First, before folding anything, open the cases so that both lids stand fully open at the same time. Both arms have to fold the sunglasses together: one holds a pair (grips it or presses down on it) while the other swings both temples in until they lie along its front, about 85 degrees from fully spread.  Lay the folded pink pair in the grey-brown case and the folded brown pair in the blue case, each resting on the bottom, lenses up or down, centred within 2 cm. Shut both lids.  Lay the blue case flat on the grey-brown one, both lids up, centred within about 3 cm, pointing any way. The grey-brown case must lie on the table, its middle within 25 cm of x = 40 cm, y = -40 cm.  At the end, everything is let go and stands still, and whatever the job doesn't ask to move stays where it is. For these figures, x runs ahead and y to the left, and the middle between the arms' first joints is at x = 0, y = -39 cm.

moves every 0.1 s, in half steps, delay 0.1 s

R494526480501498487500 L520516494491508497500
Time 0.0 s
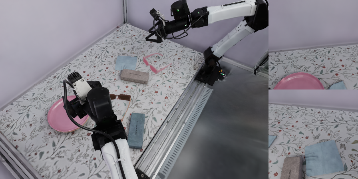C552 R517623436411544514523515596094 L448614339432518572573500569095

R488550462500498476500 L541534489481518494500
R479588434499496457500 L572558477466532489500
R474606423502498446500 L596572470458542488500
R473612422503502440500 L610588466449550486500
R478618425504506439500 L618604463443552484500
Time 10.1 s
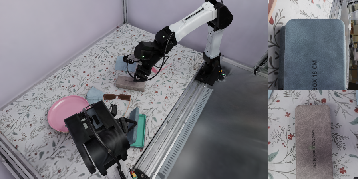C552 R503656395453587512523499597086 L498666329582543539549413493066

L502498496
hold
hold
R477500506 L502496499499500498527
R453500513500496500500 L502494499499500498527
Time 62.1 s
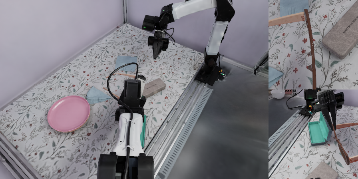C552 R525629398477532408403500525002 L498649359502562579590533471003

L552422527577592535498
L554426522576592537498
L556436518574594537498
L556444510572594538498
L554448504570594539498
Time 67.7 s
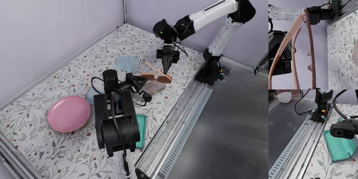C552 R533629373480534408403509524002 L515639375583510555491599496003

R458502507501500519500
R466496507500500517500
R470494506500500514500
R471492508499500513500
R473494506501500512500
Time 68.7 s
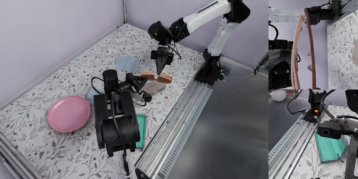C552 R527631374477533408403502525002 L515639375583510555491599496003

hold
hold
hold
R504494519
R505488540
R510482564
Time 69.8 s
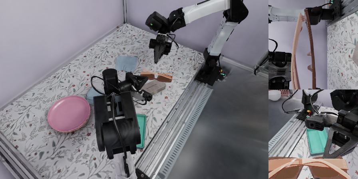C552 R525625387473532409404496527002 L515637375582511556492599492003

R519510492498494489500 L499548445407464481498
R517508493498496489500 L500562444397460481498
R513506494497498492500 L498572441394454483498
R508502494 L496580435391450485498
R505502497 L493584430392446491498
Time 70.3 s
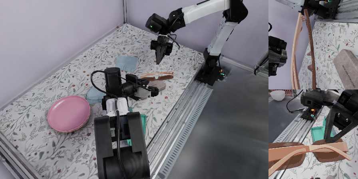C552 R527626387476532409403500525002 L516635367572529563507587452003

R503502498 L491586426393442496498
R503504501 L490580425397438502498
R503504501 L487572424404434508498
R503504501 L482560425413428518498
R502504499 L479556423420424525498
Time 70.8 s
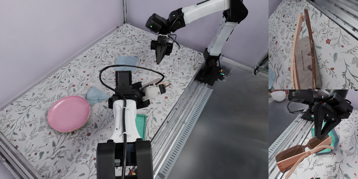C552 R527626386476532408403500525002 L517642355553562558529551419003

L473556419432418535498
L468554418442414542498
L461552415459410553498
L457544416473408560498
L452538416499410566498
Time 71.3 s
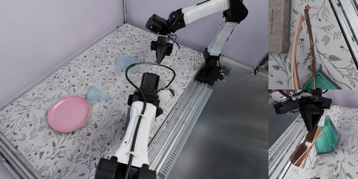C552 R528627386477532408403502525002 L520649341517587547553532422003

L445534416519414570498
L439534418542424568498
L432532418558432567498
L432522433571448558498
L439506447577462549498
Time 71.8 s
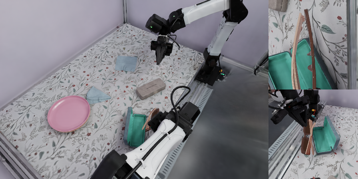C552 R527627386476532408403501526002 L520656324471579555562559448003

L444498468570474539498
L450494481559482533498
L457488493544486526498
L461486500529490521498
L467488501519494521498
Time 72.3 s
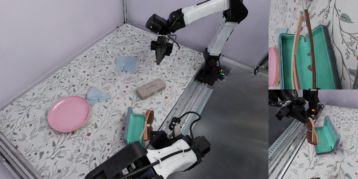C552 R527627386476532408403501526002 L517658317456555571560577477003

L468492500511498524498
L470494499507500524498
L470496499505502525498
L474496498504502524498
L483496500505502518498
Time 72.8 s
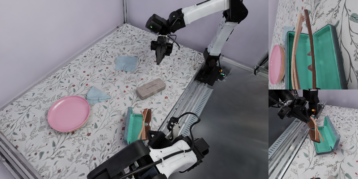C552 R527627386476532408403501526002 L515657317452550572557580482003

L492494503502502511498
L497496502
hold
hold
hold
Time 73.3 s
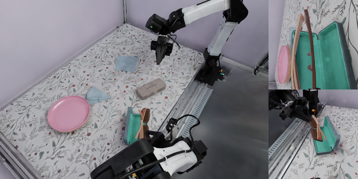C552 R527627386476532408403501525002 L513656317450546573552584483003

hold
L488522501499498498498
L478544503
L467562505
L469568511503496493498
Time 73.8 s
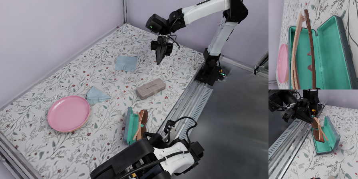C552 R527627386476532408403501525002 L510660316448546572549585482003

L487556516506498491498
L499546520508498490498
L505536518508500490498
L504532517508500490498
L505522514506500491498
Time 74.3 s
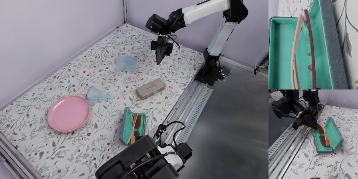C552 R527627386476532408403501525002 L504670317447545572549585482003

L507516510503500493498
L507514507500498493498
L505512504498498494498
L505510504498498494498
L504510502498498494498
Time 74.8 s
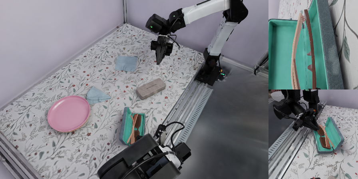C552 R527627386476532408403501525002 L504671318448544573550585484003

L504510502498498494514
L503510501498498494508
L503508501498498497505
L503504501
hold
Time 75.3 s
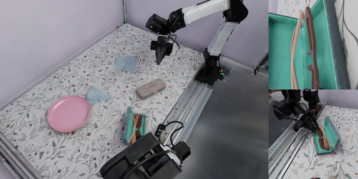C552 R527627386476532408403501525002 L504672318448545572551584484010

hold
hold
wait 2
L514488500
L526478499
L538468498
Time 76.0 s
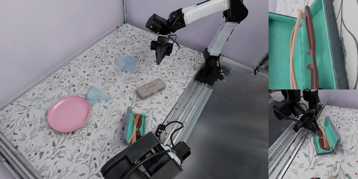C552 R527627386476532408403501525002 L505672318448546572552584484010

L540464495
L526452489
L518438488
L508438487496498505500
L504440488
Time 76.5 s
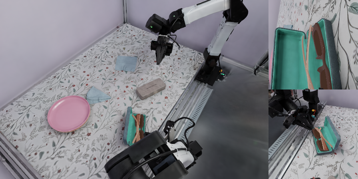C552 R527627386476532408403501525002 L513664319449546573554583485010

L497460488
L495476489
L497488492
L501490494
L502490496
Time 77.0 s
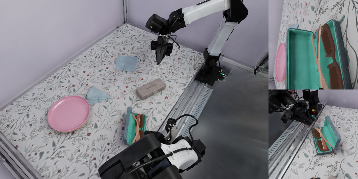C552 R527627386476532408403501525002 L513659318447546572552584485010

L505490497
L503492498
L502494499
L500496500
hold
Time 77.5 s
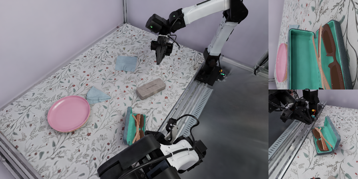C552 R528627386476532408403501525002 L513658318448546572552584484010

hold
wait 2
L498508501493496486500
L497514502485490474500
L495524503473484453500
L493534505465480442500
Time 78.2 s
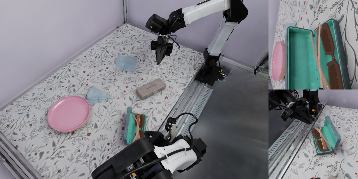C552 R528627386476532408403501525002 L512658317449552569559579484010

L498540504458482435500
L507544503457486430500
L517544503460492438490
L522540504465496442490
L525536507475502456500
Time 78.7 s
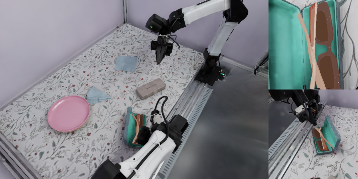C552 R527627386476532408403501525002 L507664317463581545586548484001

L522534511485506467500
L517532515495510479500
L510534515498510487500
L500534510500508493500
L493534507499506496500
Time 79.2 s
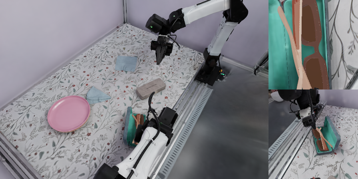C552 R527627386476532408403501525002 L508668318476590537593533482000

L493532507501506497500
L493534507501506497500
L495536506501506497500
L496538505
L498542501
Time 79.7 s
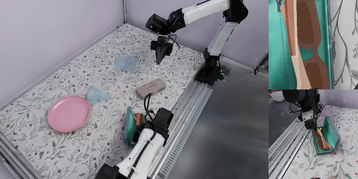C552 R527627386476532408403501525002 L507670319478590538593531481000

L498548501
L497548499
L499544498
L502524506
L502516506
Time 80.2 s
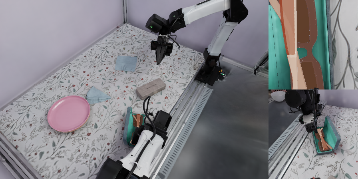C552 R527627386476532408403501525002 L507674318478590537593531480000

L506502501
L508486497
L509460499
L511436505
L509430520
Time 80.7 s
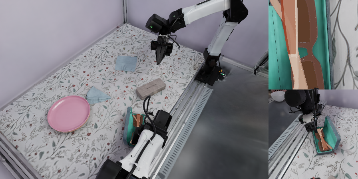C552 R527627386476532408403501525002 L507672318478590537593531480000

L500444524
L493474512
L492490503492502503500
L498500497495504503500
L502500499497504502500
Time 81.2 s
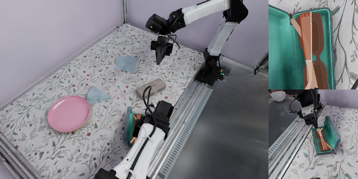C552 R527627386476532408403501525002 L507664322478590539593531481000

hold
L502500503
L502498503
L502498503
L502498503
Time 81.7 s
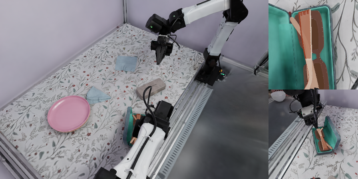C552 R528627386476532408403501525002 L507664321478590538593531480000

hold
hold
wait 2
L488504521
L473510542
L460514562
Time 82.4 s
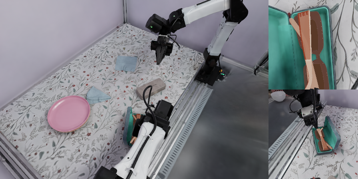C552 R528627386476532408403501525002 L506664322478590537593531479000

L458514577
L473518567508506497500
L486522553509508496500
L498526536509508496500
L503530522508506497500
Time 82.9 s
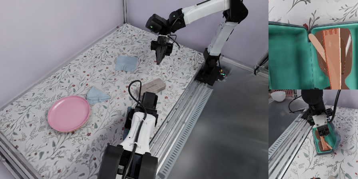C552 R528627386476532408403501525002 L499668331477591535593531480000

L507530510506504498500
L509528499
L512522497
L515516494
L513516494
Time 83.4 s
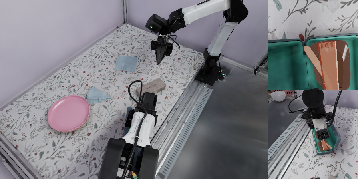C552 R528627386476532408403501525002 L500671334479590538593531478000

L504514492
L497514492
L497514492500494500500
L494502492500494500500
L494490492
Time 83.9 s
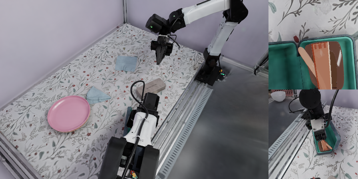C552 R528627386476532408403501525002 L502671334480590538592531477000

L499474484
L503460476
L510444469
L517436464504496499500
L512446465503496501500
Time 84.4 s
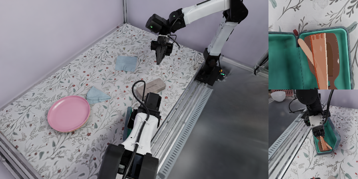C552 R528627386476532408403501525002 L503667331480591537593530477000

L505460465501494502500
L497474475499492503500
L494482485501494504500
L494484495502494503500
L494484499504496502500
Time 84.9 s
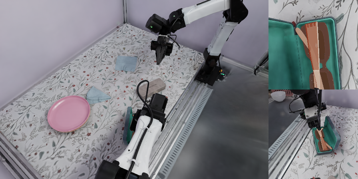C552 R528627386476532408403501525002 L505663326480591536593530477000

L494484502506496501500
L495484503506496501500
L495486503506496501500
L497488502
L498496501
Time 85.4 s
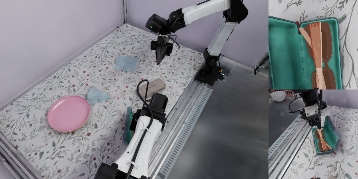C552 R528627386476532408403501525002 L505661326479590537593530479000

hold
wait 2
L494512519
L483522538
L475534559
L472540575
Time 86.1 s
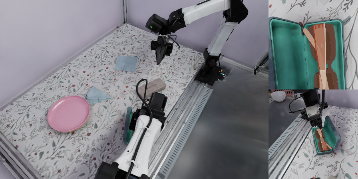C552 R528627386476532408403501525002 L503662328477590536593532481000

L481540568503508498500
L492538559507510495500
L501534540507510495500
L504536527505508494500
L506540513501508494500
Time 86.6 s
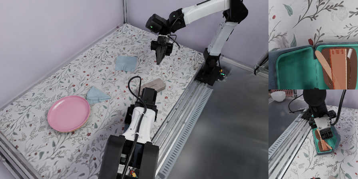C552 R528627386476532408403501525002 L499668337476590537593533482000

L505546504498506497500
L509542496496506498500
L513536494496504498500
L516528491496504498500
L518526490496504498500
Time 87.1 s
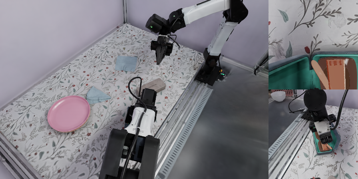C552 R528627386476532408403501525002 L500670339477589539593532481000

L512526489
L506526491
L500526490
L500526490
L499510488
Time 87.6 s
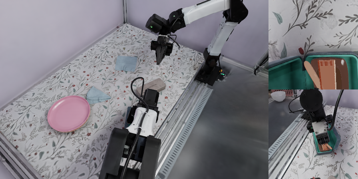C552 R528627386476532408403501525002 L501671339478589539593532480000

L499496488
L501480477
L505464465
L512446453
L516436445
L511446449
L506460455
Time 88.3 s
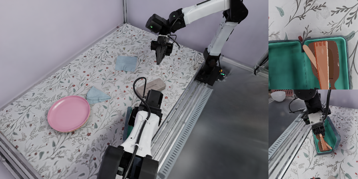C552 R528627386476532408403501525002 L504664333479589540593531478000

L497480468494496502500
L495490479494496502500
L495494489
L498492497
L498490501
